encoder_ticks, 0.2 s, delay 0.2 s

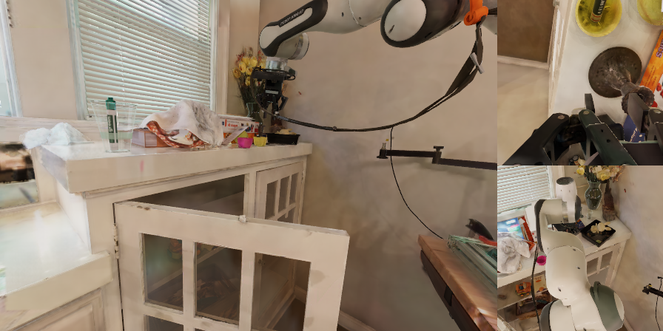R joints -7 45 -37 -55 22 105 57, 698 -380 127, 11 -14 -98, 99 -4 12, 41. Camera 394 490 73, 41 -90 -18, -91 -42 5
1964,2556,1629,1424,2300,3237,2698,41

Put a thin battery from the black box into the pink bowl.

1944,2608,1582,1389,2224,3449,2624,40
